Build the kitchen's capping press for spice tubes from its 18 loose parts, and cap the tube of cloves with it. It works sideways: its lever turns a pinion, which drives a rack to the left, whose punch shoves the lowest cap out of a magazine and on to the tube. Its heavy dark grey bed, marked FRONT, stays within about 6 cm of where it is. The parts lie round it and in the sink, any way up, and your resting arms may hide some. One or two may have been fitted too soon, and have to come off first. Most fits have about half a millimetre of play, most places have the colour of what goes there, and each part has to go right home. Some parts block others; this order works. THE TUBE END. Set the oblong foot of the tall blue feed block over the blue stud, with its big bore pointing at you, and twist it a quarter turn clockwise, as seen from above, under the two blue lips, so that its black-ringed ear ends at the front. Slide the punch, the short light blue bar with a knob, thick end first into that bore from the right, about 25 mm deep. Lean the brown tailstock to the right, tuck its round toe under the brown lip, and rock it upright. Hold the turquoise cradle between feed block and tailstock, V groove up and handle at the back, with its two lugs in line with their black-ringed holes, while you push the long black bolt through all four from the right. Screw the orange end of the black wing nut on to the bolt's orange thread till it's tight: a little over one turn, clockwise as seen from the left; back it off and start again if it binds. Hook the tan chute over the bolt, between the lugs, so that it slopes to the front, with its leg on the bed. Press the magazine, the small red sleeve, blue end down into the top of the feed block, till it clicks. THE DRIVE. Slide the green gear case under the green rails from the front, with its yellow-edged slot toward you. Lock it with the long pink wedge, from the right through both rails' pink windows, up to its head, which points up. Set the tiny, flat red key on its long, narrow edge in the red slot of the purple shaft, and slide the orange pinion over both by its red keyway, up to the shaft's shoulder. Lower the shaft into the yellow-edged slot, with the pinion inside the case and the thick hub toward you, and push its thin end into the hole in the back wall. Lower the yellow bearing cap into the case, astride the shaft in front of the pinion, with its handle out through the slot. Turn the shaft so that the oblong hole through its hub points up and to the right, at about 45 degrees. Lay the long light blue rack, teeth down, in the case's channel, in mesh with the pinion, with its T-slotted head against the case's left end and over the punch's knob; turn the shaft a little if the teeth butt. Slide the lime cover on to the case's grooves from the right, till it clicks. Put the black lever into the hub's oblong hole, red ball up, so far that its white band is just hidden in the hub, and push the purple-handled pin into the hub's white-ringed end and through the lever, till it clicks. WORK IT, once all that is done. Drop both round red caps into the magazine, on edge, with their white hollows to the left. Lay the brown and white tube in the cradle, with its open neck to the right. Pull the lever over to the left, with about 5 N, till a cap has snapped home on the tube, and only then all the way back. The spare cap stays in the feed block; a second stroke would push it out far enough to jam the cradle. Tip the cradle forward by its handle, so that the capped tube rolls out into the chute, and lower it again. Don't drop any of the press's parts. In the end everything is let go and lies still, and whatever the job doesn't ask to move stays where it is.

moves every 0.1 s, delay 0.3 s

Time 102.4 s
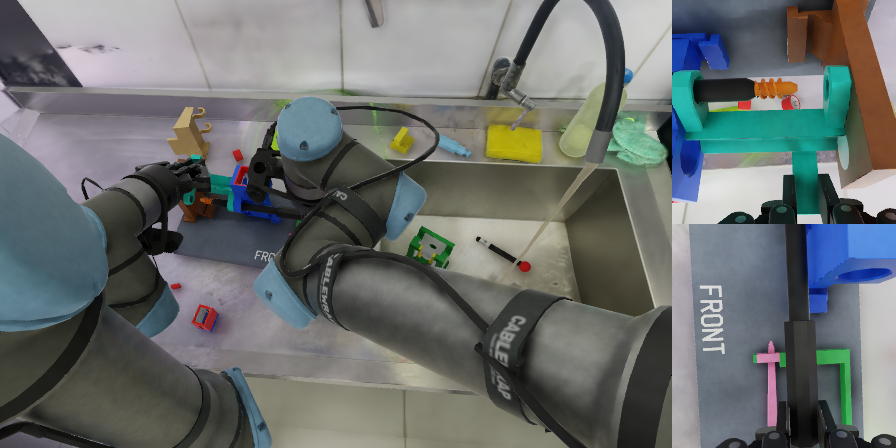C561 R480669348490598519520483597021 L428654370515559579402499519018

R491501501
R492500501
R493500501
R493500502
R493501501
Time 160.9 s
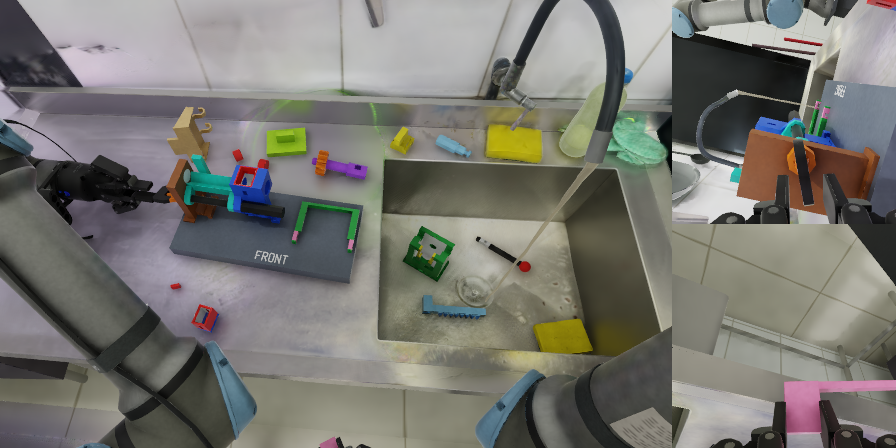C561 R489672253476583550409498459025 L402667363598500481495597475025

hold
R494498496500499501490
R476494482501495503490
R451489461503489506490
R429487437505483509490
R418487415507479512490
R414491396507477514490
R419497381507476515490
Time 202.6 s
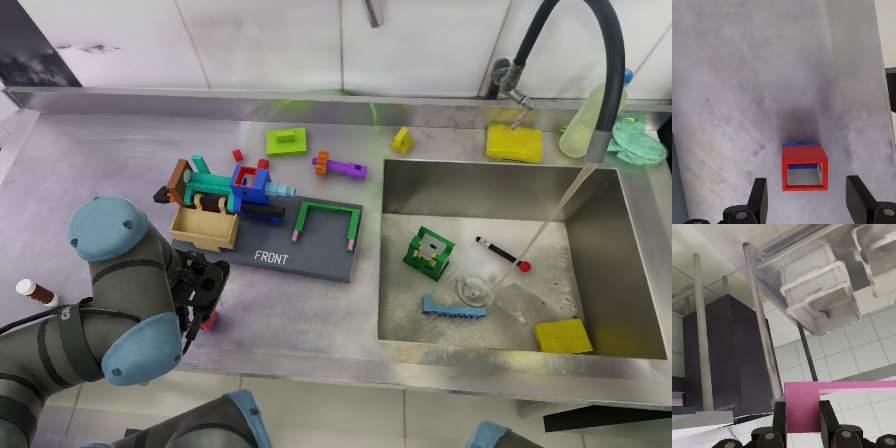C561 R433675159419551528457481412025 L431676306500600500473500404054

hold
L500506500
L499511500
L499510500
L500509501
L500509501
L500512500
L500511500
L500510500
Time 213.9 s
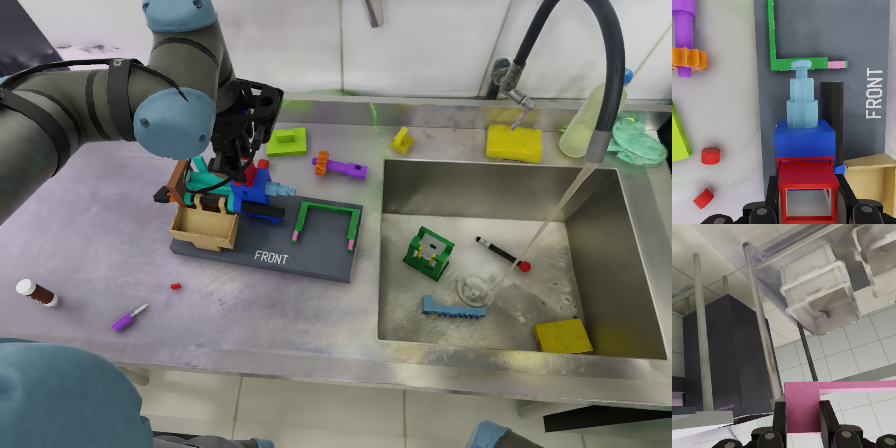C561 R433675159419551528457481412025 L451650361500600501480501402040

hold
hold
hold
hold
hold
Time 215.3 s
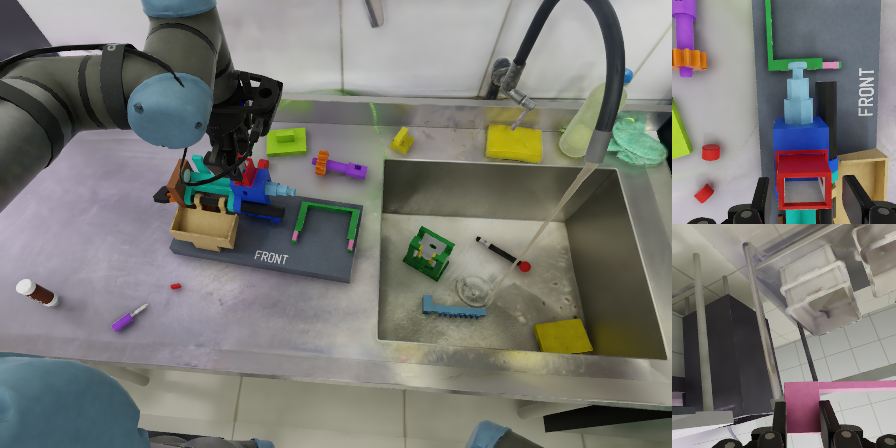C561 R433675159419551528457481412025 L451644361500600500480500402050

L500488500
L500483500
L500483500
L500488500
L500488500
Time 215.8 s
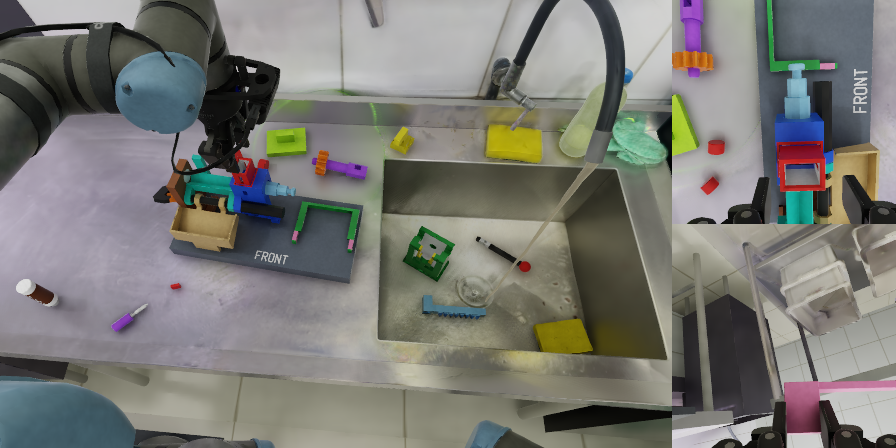C561 R433675159419551528457481412025 L451639361500600500480500402050

L500488500
L500489500
L500495500
hold
hold
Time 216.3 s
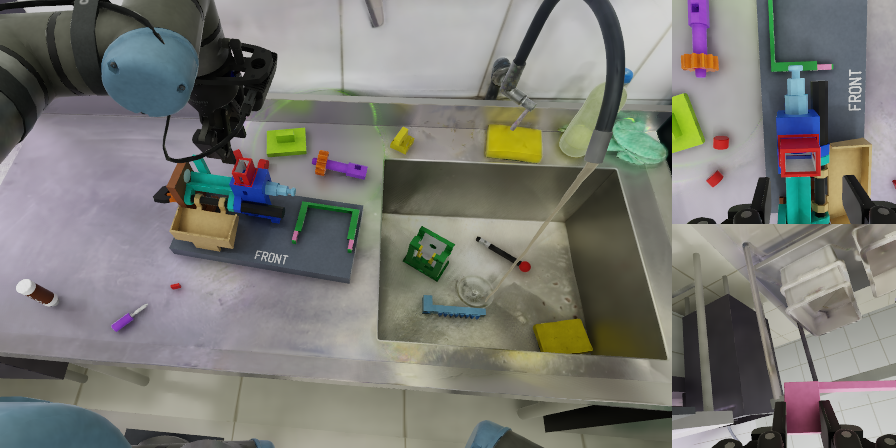C561 R433675159419551528457481412025 L451633361500600500480500402050

L502502502
L510507508499501502500
L523516517498502505500
L538527526497504509500
L553538531497505511500
L568549532497507514500
L584560529498508516500
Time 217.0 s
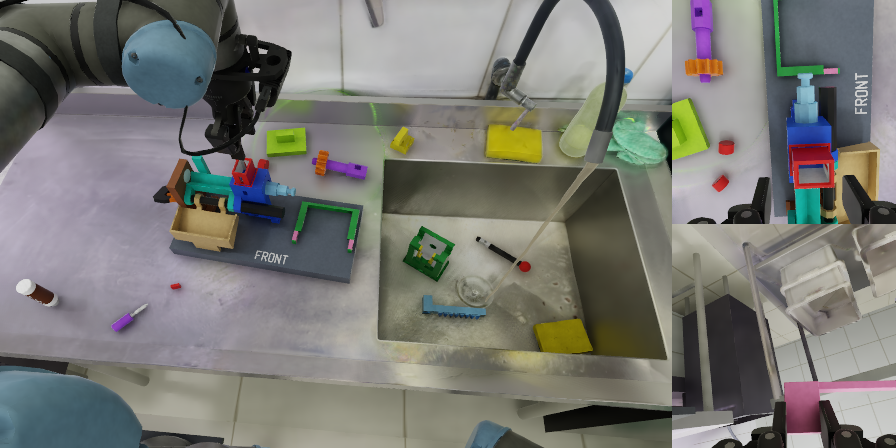C561 R433675159419551528457481412025 L458637366495600498478497402050

L598570522500510518500
L609580512503511518500
L616588499506511518500
L618594484508512518500
L576562485506508511500
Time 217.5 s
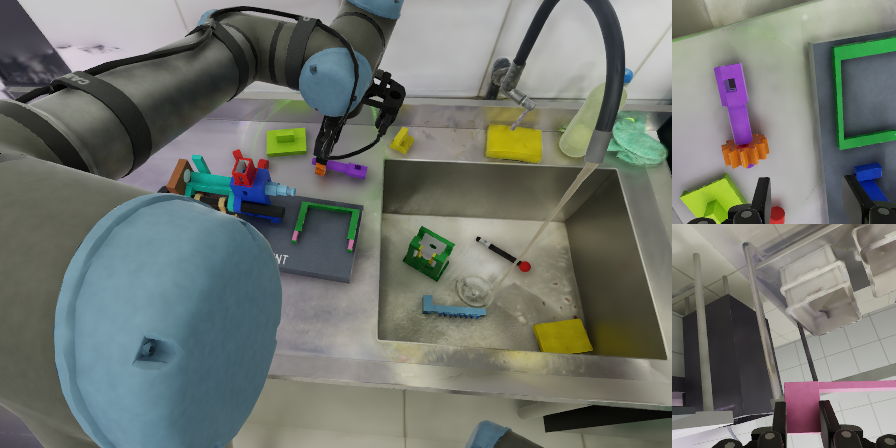C561 R433675159419551528457481412025 L497664377470595499467489406050

L571562476507509510500
L573567467509509509500
L596590449512512512500
L580582446511511510500
L563569449510510508500
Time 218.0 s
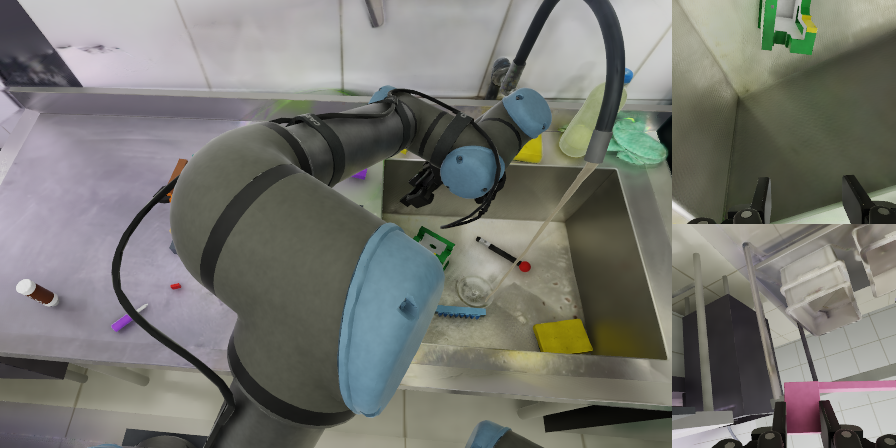C561 R433675159419551528457481412025 L538697368453586517455492411050

L544553459508508505500
L526533473505505503500
L510516488502502501500
L502505497
L499502499
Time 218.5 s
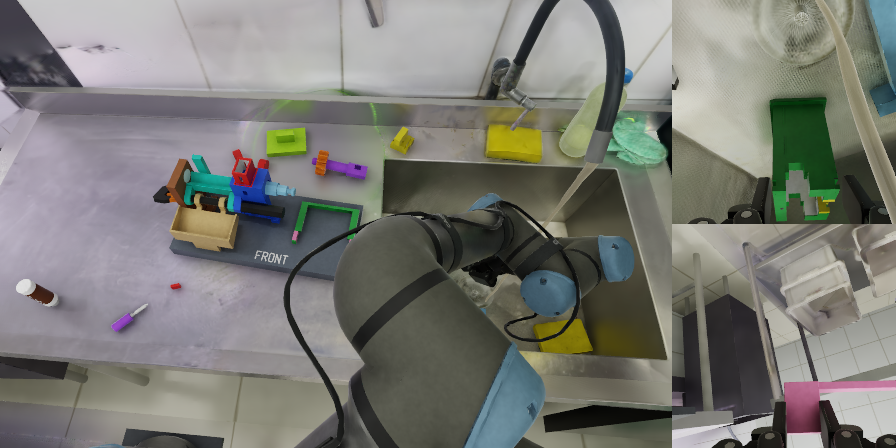C561 R433675159419551528457481412025 L564724349447577535444499417050

hold
hold
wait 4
L497504502500500500528
L495507503500500500528
L494509505500500500527
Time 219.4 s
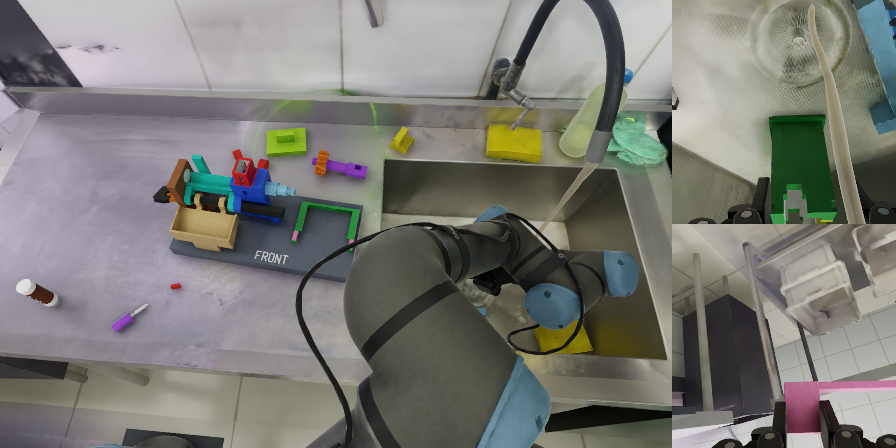C561 R433675159419551528457481412025 L566726347447577536443499418050

L494508505500500500514
L495507504
L495506504
L496505504
L496505504
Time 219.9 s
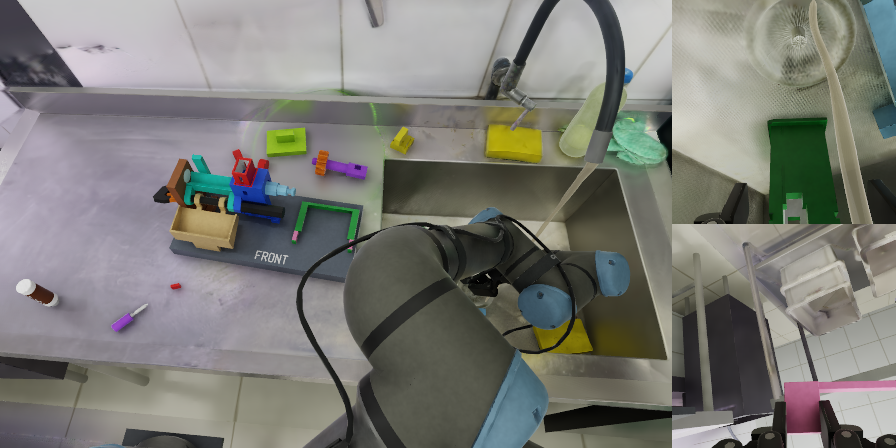C561 R433675159419551528457481412025 L564729348447577536443499418078

L496505503
L496504503
L497503503
L497503502
L498503502
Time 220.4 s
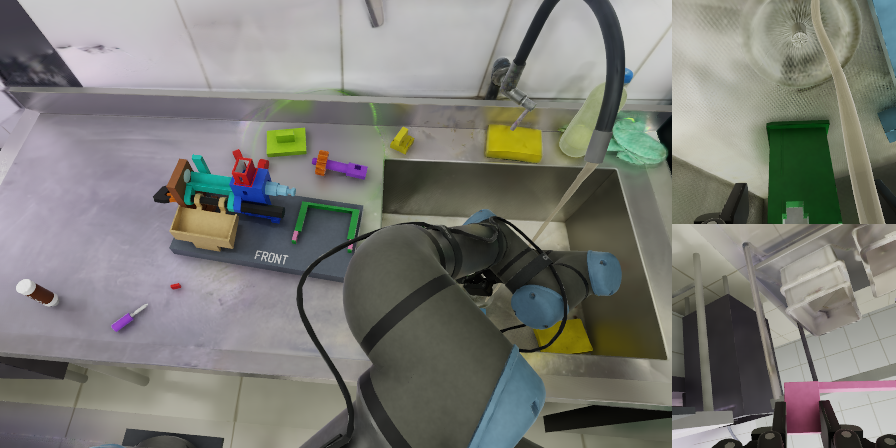C561 R433675159419551528457481412025 L562732349447577536443499418078

L498503502
L498502503
L498502503
L498502502
L498502502
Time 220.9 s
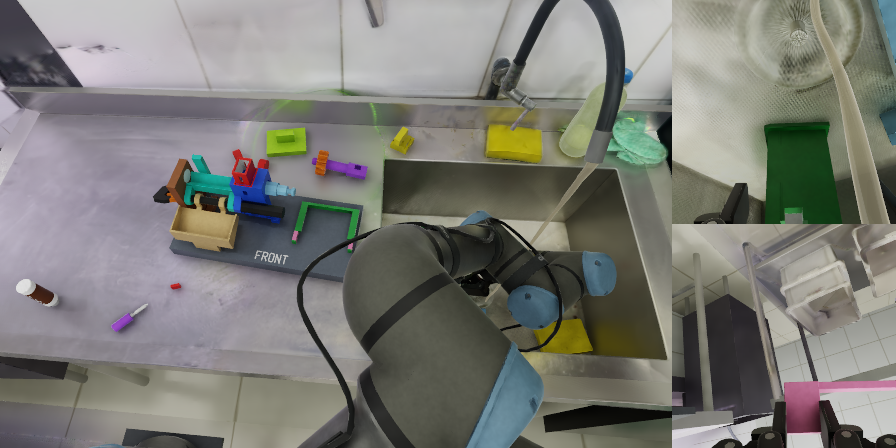C561 R433675159419551528457481412025 L561733350447577536443499418078

L498502502
L498502502
L498502502
L498502502
L498502502
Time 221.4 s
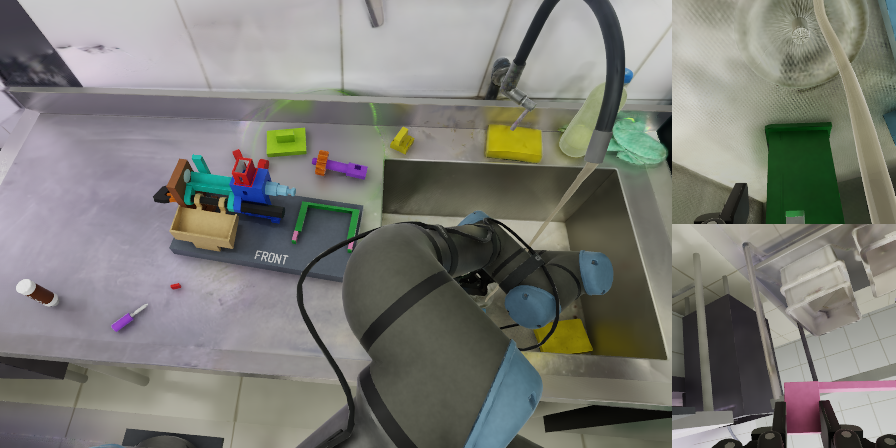C561 R433675159419551528457481412025 L561734350447577536443499418078

L498502502
L498501502
L499501502
hold
hold
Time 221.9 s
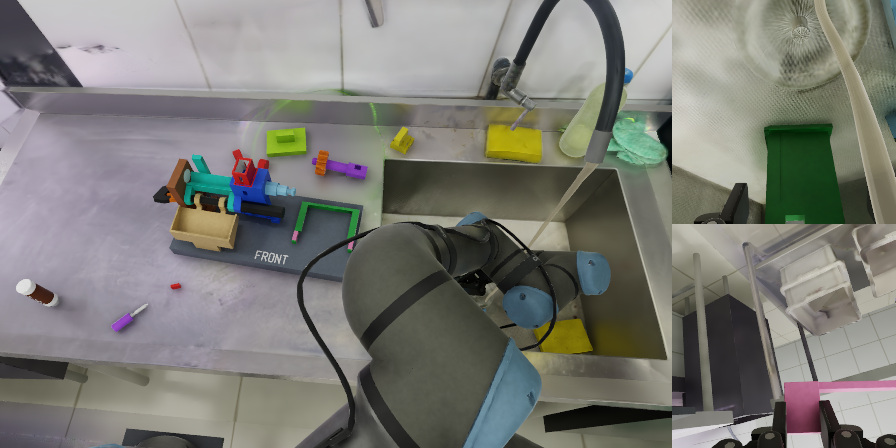C561 R433675159419551528457481412025 L560735351447577536443499418078

hold
hold
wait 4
L497504502
L494508504
L491512506
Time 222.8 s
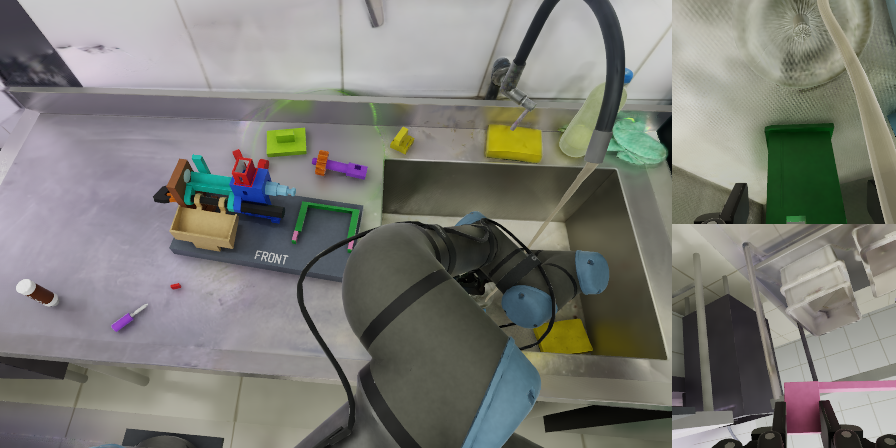C561 R433675159419551528457481412025 L560735351447577536443500418078

L490514506
L490514506
L490514505
L491512505
L492512504
L493511504501500500500
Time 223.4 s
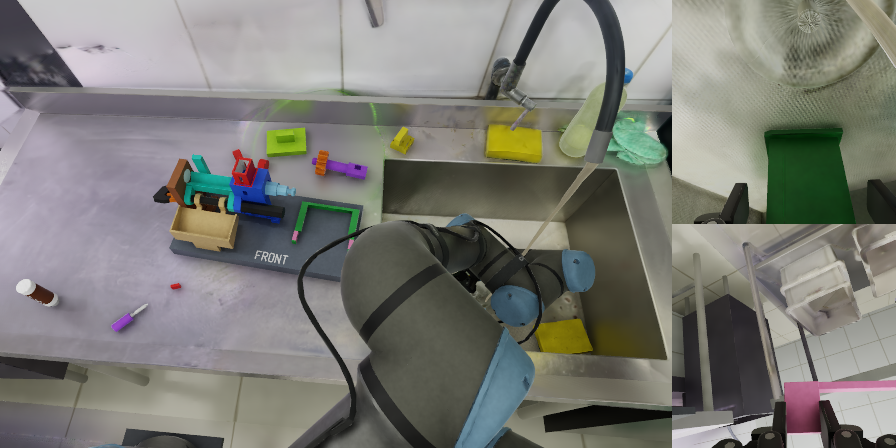C561 R433675159419551528457481412025 L556740354447577537443500418078

L493510503
L494507502
L495506502
L495507502
L496505501
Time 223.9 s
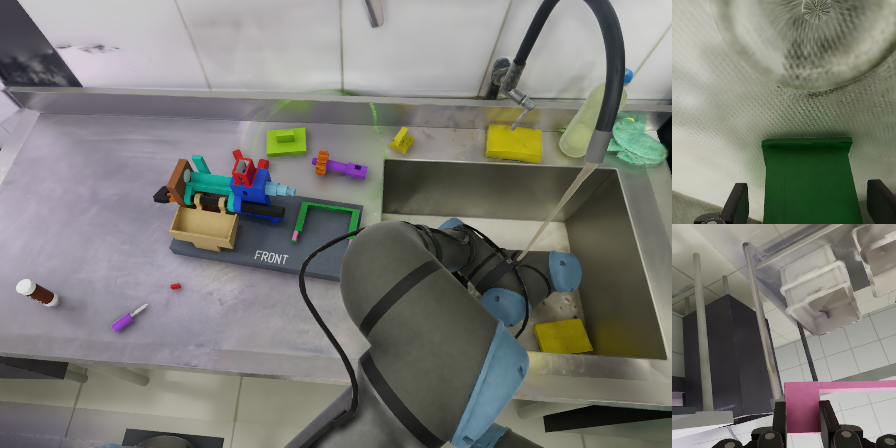C561 R433675159419551528457481412025 L553745357448577537443501418078

L497504500
L498502500
L498503501
L498503501
L498502500500500500460
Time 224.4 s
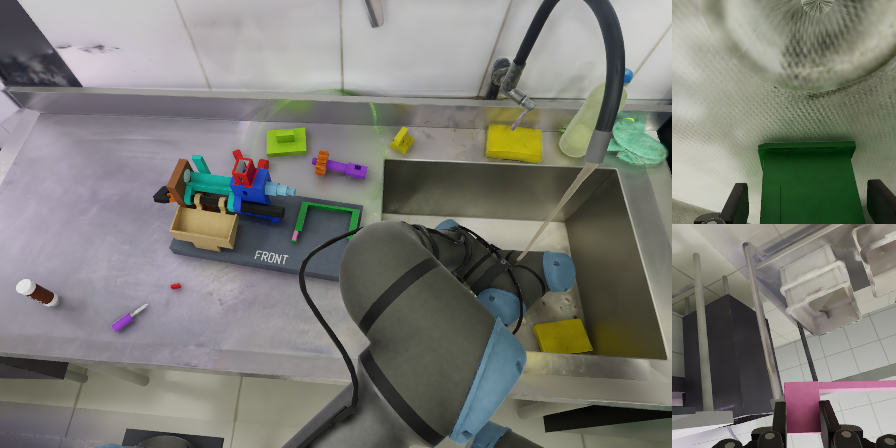C561 R433675159419551528457481412025 L552746357448577537443501418078

L499501499500500500460
L499500499500500500460
L500500500500500500460
L500500500500500500460
L500500500500500500460
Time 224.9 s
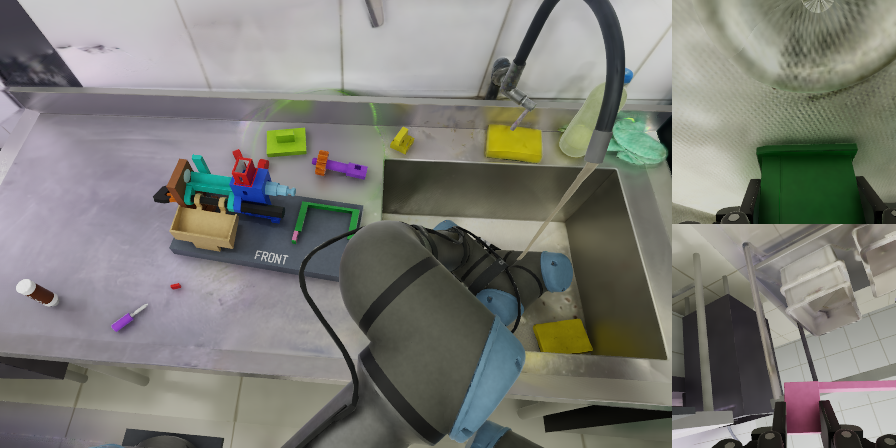C561 R433675159419551528457481412025 L551747357448577537443501418059

L500500500500500500460
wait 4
L500494500
L500489500
L500484500
L501483500
L501488500
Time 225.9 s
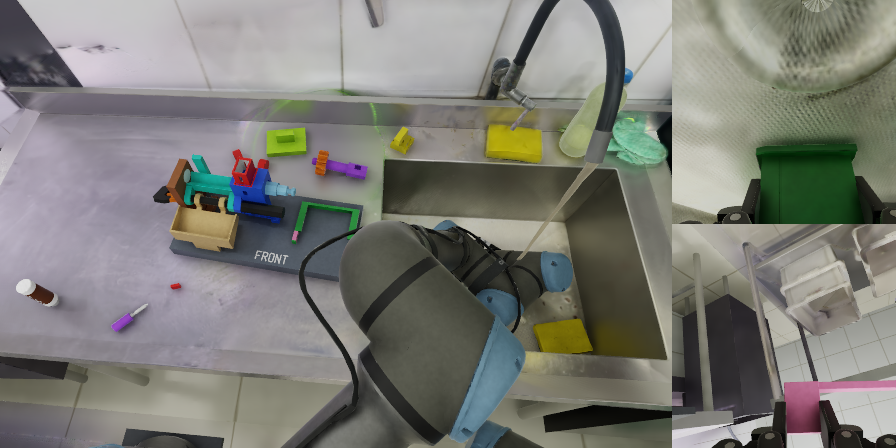C561 R433675159419551528457481412025 L551747357447577537443500418059

L501493500
hold
hold
hold
hold
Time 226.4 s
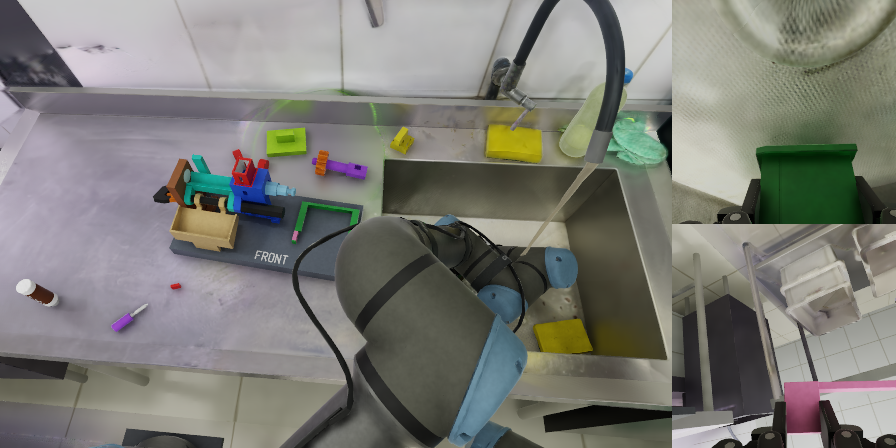C561 R433675159419551528457481412025 L551742357447577537443500418059

hold
L500493498
L501473494500498500490
L500444487499497500490
L498415479499496500490
L492395469499496499490
L484383459500495499490
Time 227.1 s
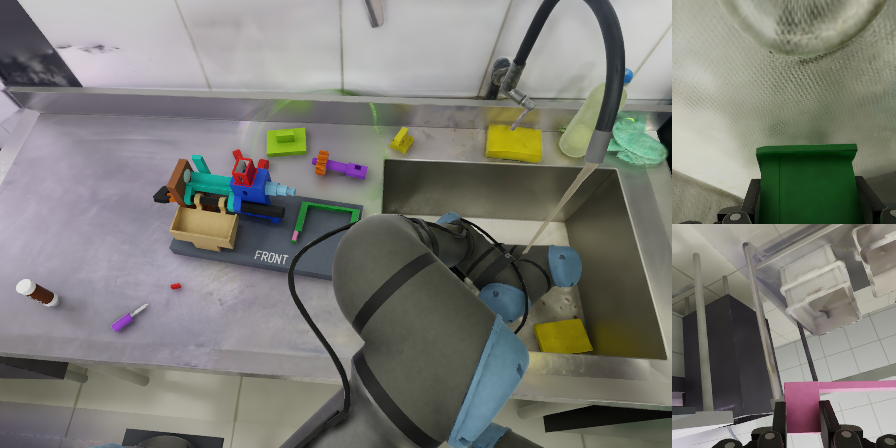C561 R433675159419551528457481412025 L551736356447577536444500417059

L474379450500494499490
L464381444500494500490
L457391441500494500490
L453406442500495500490
L455424448501495500490
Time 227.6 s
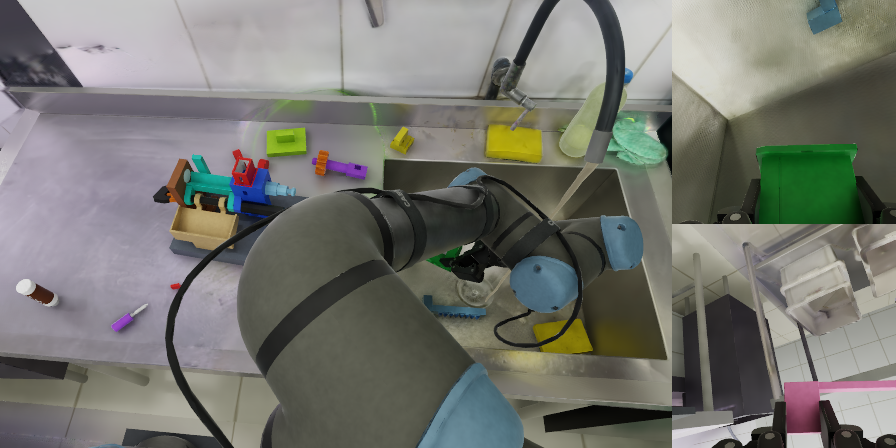C561 R433675159419551528457481412025 L543683337444577531451500413059

L462444459501496500490
L475466474
L488485488
L497497497
hold
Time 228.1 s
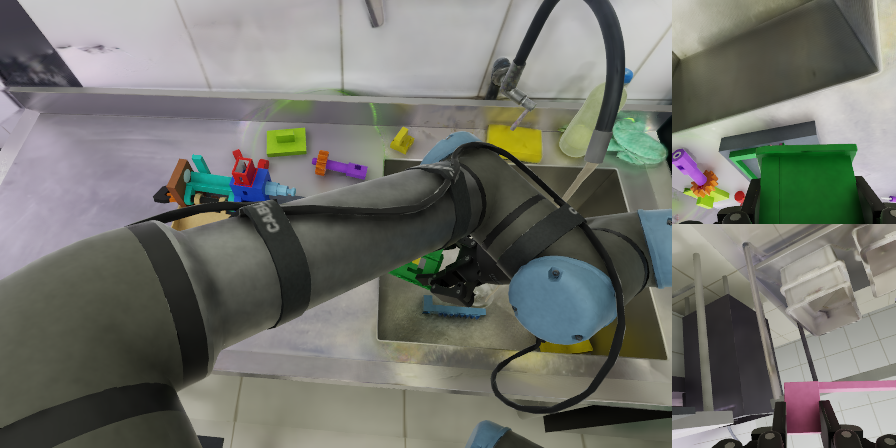C561 R433675159419551528457481412025 L524650315442577528457500410059

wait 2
L491509506500498500490
L466531520499493500490
L433555533499486501490
L409568534499482501490
L408563524500483501490
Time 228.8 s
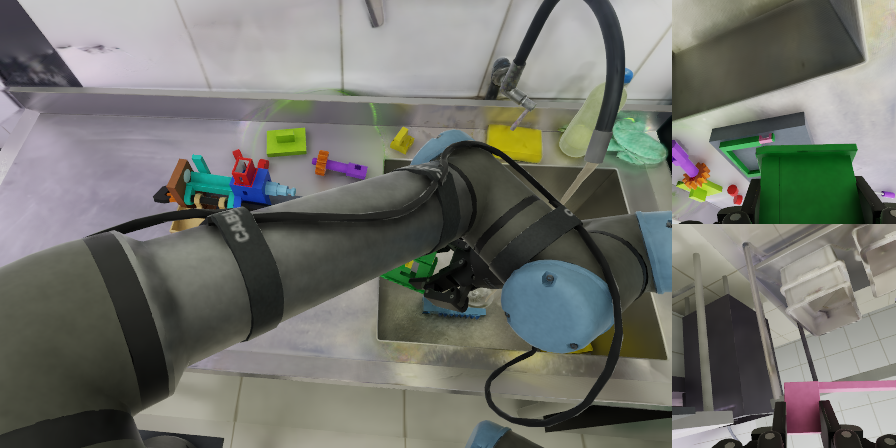C561 R433675159419551528457481412025 L520652317442577526460500409059

L432544512500488500490
L467519505500494500490
L492504501
hold
hold
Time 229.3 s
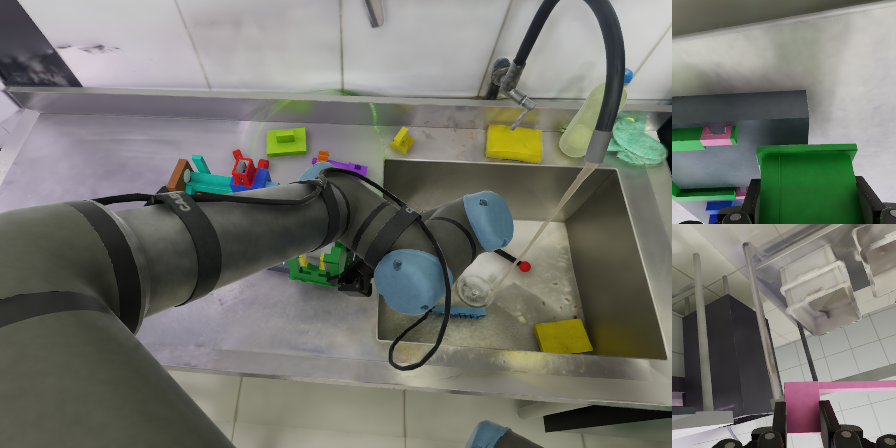C561 R433675159419551528457481412025 L487676326437577512480499402059

hold
L501503504
L502507507501500500490
L502508509
L501506509
L501503510
L501502510
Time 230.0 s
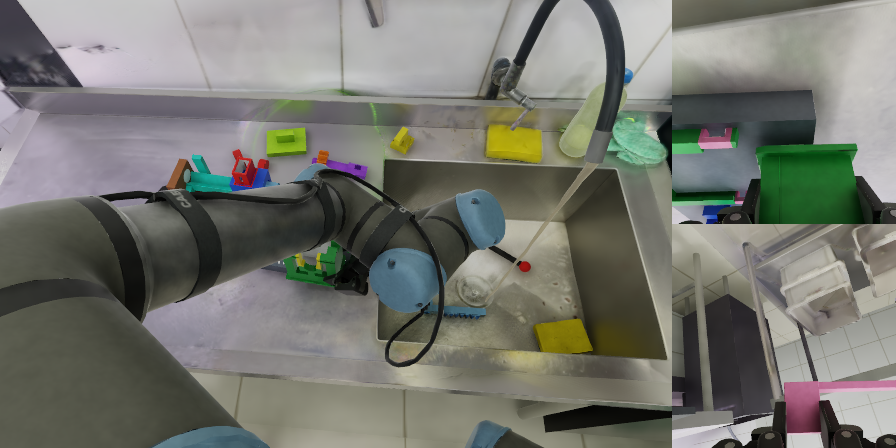C561 R433675159419551528457481412025 L488677328437577513480500402059

L501502509
L501502508
L501501508
L501501507
L501501506
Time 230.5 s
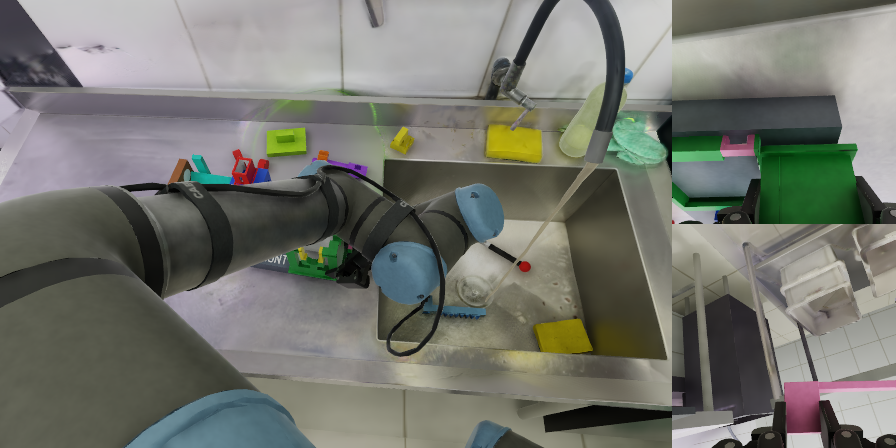C561 R433675159419551528457481412025 L489678331437577513480500402059

L501502505
L501502506
L501503506
L500502504
L500502503
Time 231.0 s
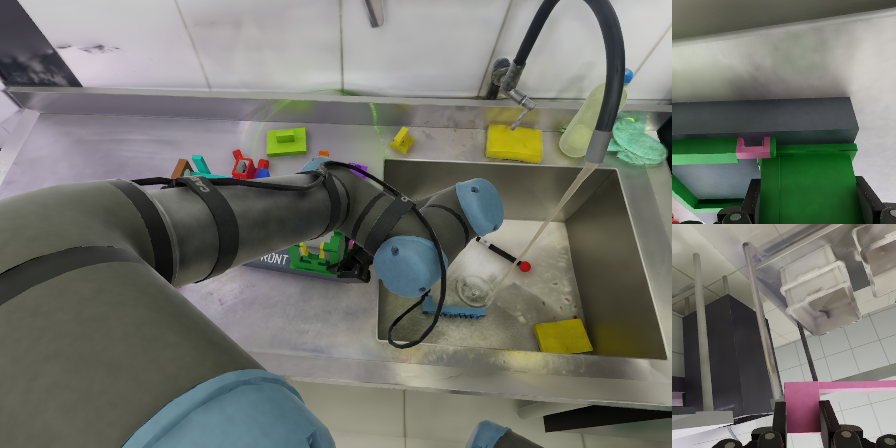C561 R433675159419551528457481412025 L489679334437577512480500402059

L500502503
L500501503
L500501503
L500501503
L500502504
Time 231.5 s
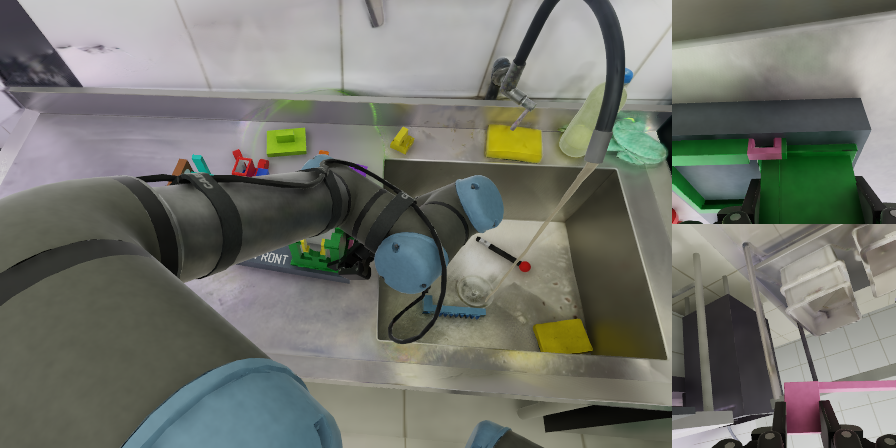C561 R433675159419551528457481412025 L489679335437577513480500402059

L500502503
L500501502
L500501502
L500501503
L500501504
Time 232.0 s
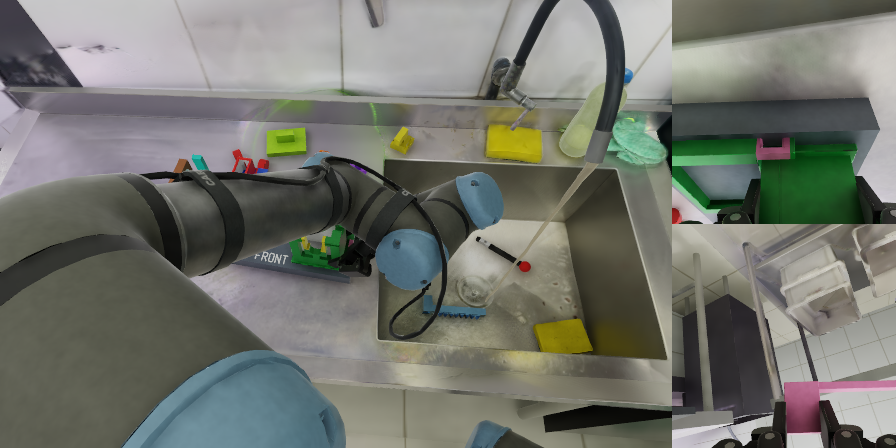C561 R433675159419551528457481412025 L490679336437577513480500402059

L500502504
L500502503
L500501503
L500501501
hold
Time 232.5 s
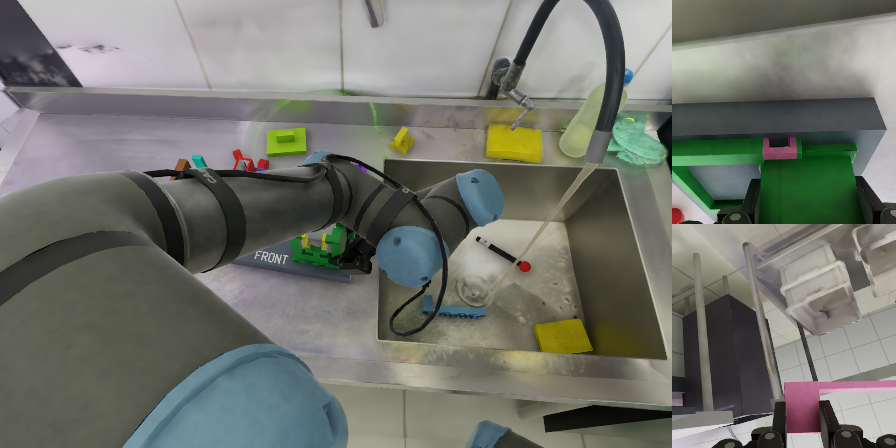C561 R433675159419551528457481412025 L490679338437577513480500402059

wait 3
L500501504
L501500508
L502500512
L502500513
L502500512
L502500511
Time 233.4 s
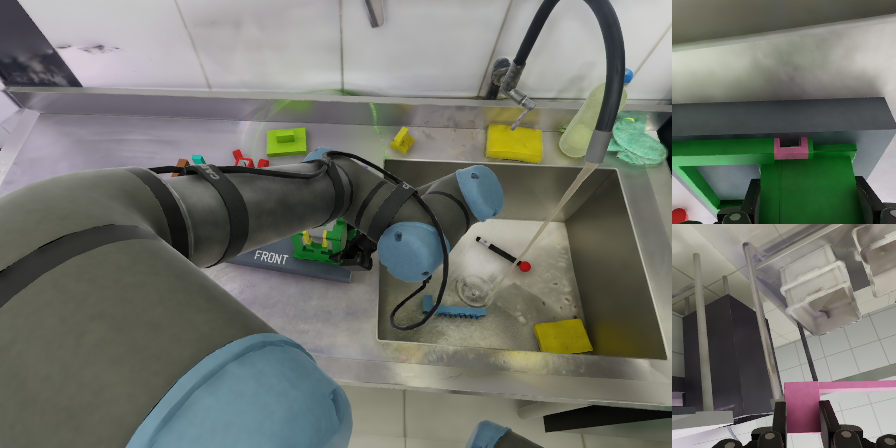C561 R433675159419551528457481412025 L490679340437577513481500402059

L502500510
L501500507
L501500506
L501500506
L501500507
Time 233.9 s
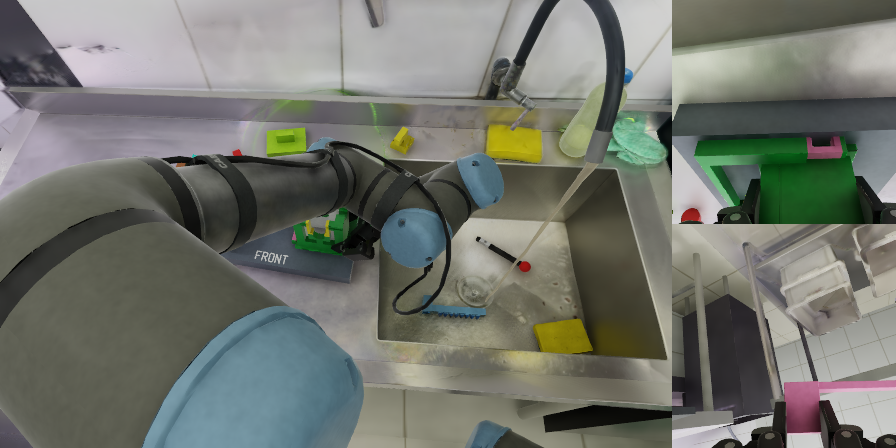C561 R433675159419551528457481412025 L491679344437577512481500402059

L501500506
L501500506
L501500506
L501500505
L501500504
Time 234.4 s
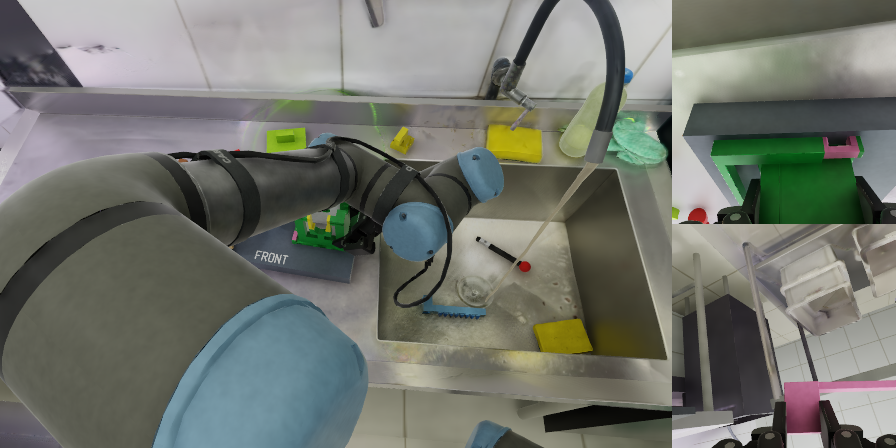C561 R433675159419551528457481412025 L492679347437577513481500402059

L501500504
L500500504
L500500503
L500500503
L501500503
